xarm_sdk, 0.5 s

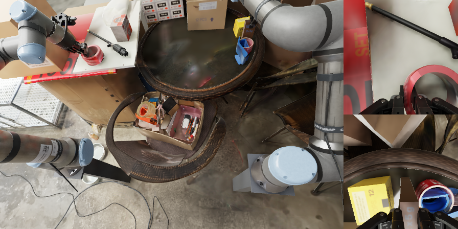R 809 -472 113, 0 4 -100, -100 -1 0, 20. L 496 388 277, 32 -3 -95, -9 -100 0, 16. Camera -122 -203 848, 43 18 -89, 8 -98 -16
right.set_servo_cartesian([809.1, -472.2, 112.8, -179.9, 2.3, -89.6])
right.set_gripper_position(198)
left.set_servo_cartesian([496.1, 387.8, 277.2, -179.8, -19.0, -5.5])
left.set_gripper_position(155)

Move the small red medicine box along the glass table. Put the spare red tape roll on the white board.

right.set_servo_cartesian([809.2, -472.5, 115.0, -179.9, 2.3, -89.7])
right.set_gripper_position(587)
left.set_servo_cartesian([495.6, 387.8, 279.6, -179.8, -19.0, -5.2])
left.set_gripper_position(547)
